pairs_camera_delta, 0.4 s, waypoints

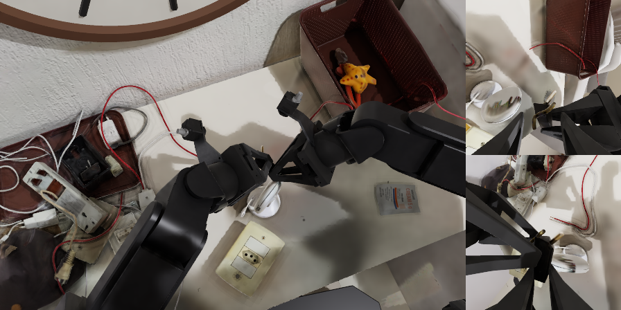R 74 28 708, -71 39 58, 36 -51 78, 16. L 40 19 701, 61 -21 76, 60 -51 -62, 41. Base. Camera 834, 0 -38 -92

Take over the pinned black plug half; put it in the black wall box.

R: position x=+0 y=+0 z=+0 grip=-16 | L: position x=+6 y=+1 z=+7 rotation rx=-0.4 ry=+0.1 rz=+0.0 grip=-2 | base forward=+0 left=+0 turn_left=+0.0
